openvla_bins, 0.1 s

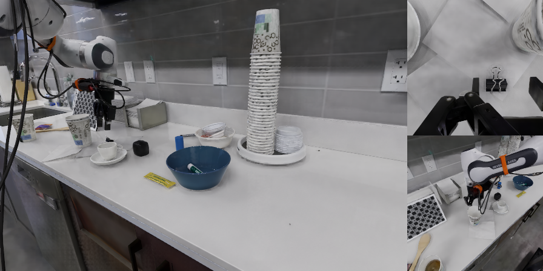R -414 -36 945, -11 98 18, -76 -20 62, 62. Camera 334, -5 -94 -34

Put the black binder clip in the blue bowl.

128 128 128 128 128 128 179
